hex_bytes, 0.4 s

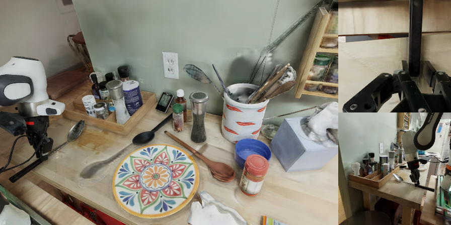R -500 508 485, -17 95 -27, -84 0 54, 29. Camera 528, -4 58 81, 100 8 0

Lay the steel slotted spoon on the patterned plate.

8048017FE8078017FAFFA
